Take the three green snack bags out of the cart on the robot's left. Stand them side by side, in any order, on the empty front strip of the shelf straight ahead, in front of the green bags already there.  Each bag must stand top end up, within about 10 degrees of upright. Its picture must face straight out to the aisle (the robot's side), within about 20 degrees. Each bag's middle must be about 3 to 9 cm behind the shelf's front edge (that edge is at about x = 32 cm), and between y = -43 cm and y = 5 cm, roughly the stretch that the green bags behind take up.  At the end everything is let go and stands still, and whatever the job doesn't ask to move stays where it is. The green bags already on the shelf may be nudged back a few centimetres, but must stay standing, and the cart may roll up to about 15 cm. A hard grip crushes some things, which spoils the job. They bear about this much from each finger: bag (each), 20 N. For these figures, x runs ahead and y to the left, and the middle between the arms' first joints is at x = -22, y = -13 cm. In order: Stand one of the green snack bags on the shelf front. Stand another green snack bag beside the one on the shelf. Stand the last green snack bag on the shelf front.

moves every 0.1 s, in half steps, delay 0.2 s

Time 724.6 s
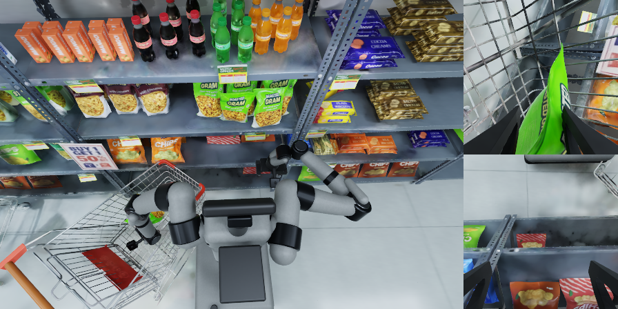C560 R548768376497600499400497496089e612711319 L381842333436557551465419547037e420723321

L508506496498502498492
L508504496498502498492
L508504496500500498492
L506504498500500498492
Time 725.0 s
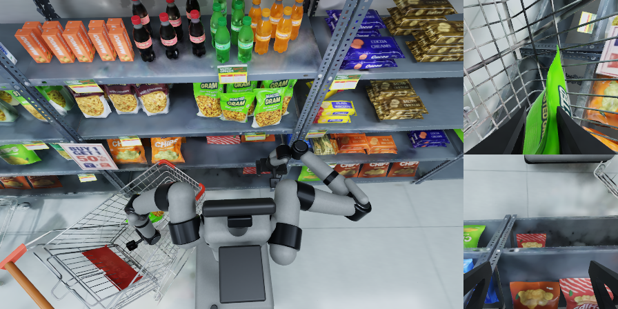C560 R548768376497600499400497496089e612711319 L380842333435557551466419547025e420723321

L506504498500500498492
L504502500500500498492
L504502498498500498492
L504504498498500498495
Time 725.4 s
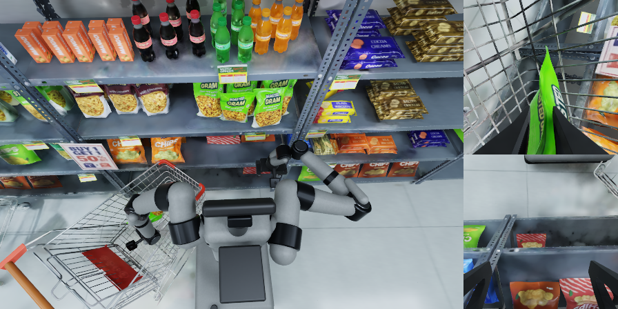C560 R548768376497600499400497496089e612711319 L380842333435557551466418547020e420723321

L504504498498500498495
L504504498498500498506
L504504498
L504504498
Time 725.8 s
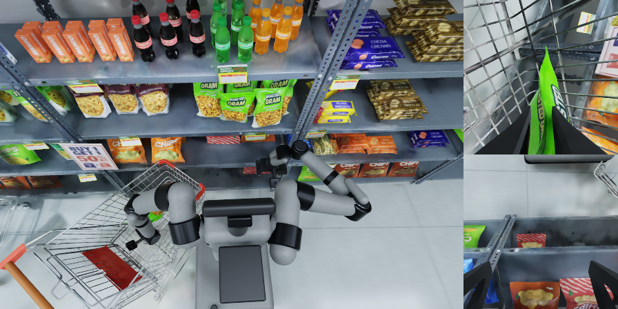C560 R548768376497600499400497496089e612711319 L380841333435557551465419547019e420723321

L504502498
L504502498
L504502498
L500504500499498486500
L494504500497496474500
L488502501496496468500
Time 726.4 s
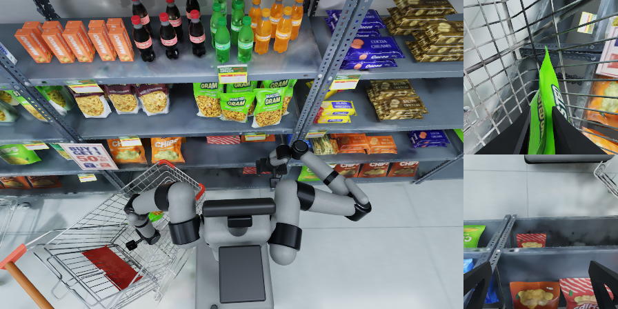C560 R548768376497600499400497496089e612711319 L380842333437560550461420547019e419722320

L486502503496496466500
L486504503496496466500
L488504501496496470500
L494504500497498480500
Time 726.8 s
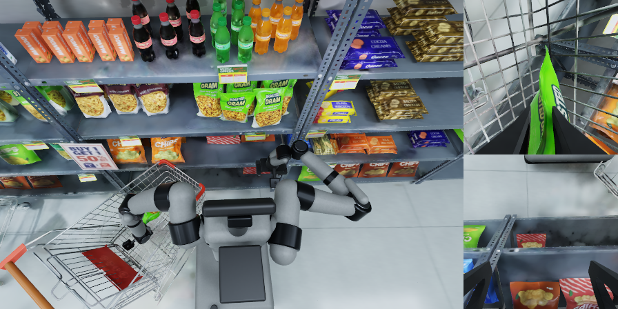C560 R548768376497600499400497496089e612711319 L378843333452575545441434547019e416718319

L494504500499498482500
L494506500497496478500
L494504500497498482500
L496506502499498484500
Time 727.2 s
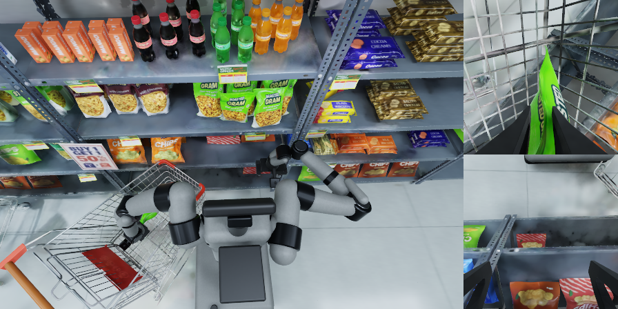C560 R548768376497600499400497496089e612711319 L376844333465583542430446547019e415718317

L496508500499496480500
L498504500499496488500
hold
hold
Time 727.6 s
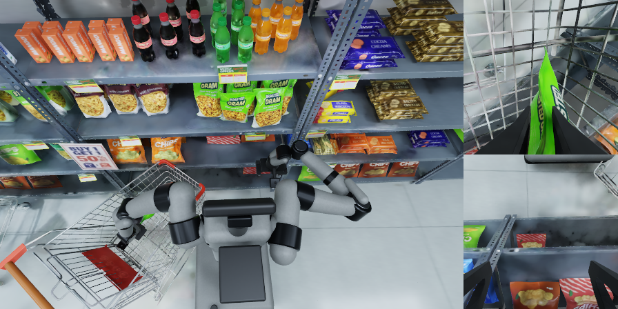C560 R548768376497600499400497496089e612711319 L375845333474588541423456546020e415720316

L500500504
L500500504
hold
hold
hold
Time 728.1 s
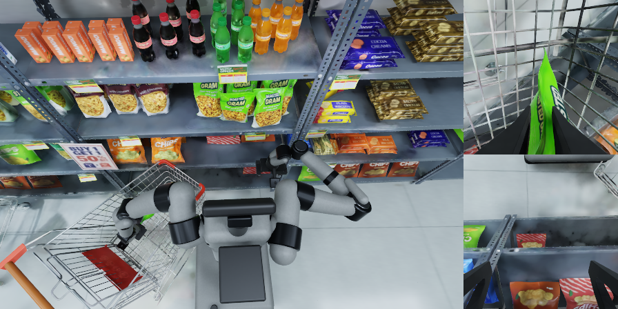C560 R548768376497600499400497496089e612711319 L376845333474588541423456546020e415720316

hold
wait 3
L495500510500500502540
L493498518500500504540
L492494530500496508540
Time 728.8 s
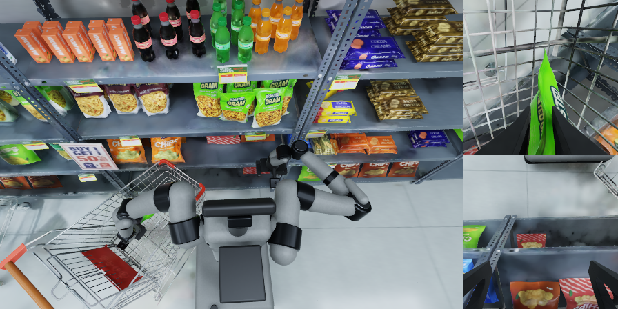C560 R548768376497600499400497496089e612711319 L376845333473588540423456547032e415720316

L484488535497492514526
L484482547499490518514
L485480555501488522500
L491480560501490520500
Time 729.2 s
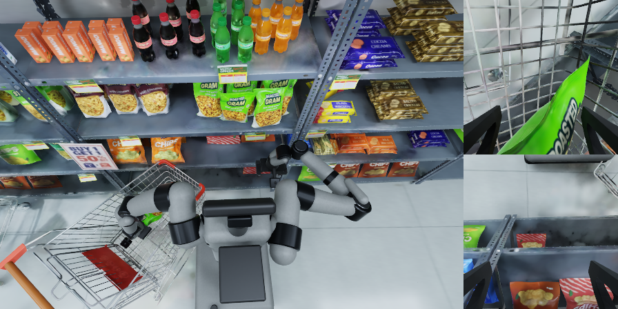C560 R548768376497600499400497496089e612711319 L379847335468589534425455548078e416719319

L493482558503492516500
L488482545505494514500
L488484539505494512500
L488484535503494510500
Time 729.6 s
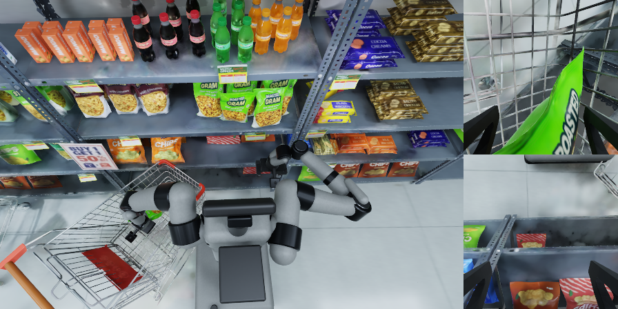C560 R548768376497600499400497496089e612711319 L381846341459586530427449546079e418717323

L488484535506494508500
L488484535508494508500
L484484531508496506500
L486484531506496504500
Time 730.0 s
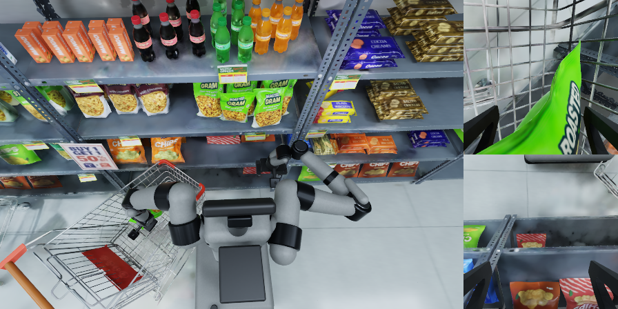C560 R548768376497600499400497496089e612711319 L382846343455585528428447546079e419717325

L484484533506496504500
L486486535508496504500
L486484533508496504500
L482482531508496504500
